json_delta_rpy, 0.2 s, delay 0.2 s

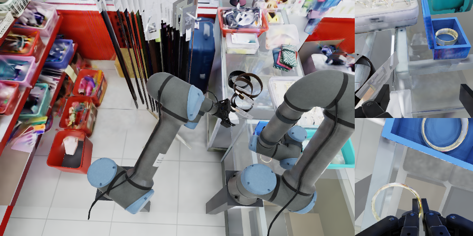R 215 -524 69, 0 0 -100, 30 -95 0, 5. L 423 -321 111, -3 -81 -58, -99 9 -6, 87. Camera -192 6 1241, 47 1 -88, 4 -100 0

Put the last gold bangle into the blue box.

{"right": {"position": {"x": 41.2, "y": -13.7, "z": 2.9}, "rotation": {"roll": 0.0, "pitch": 0.0, "yaw": -8.2}, "grip": 0.00}, "left": {"grip": 1.00}}
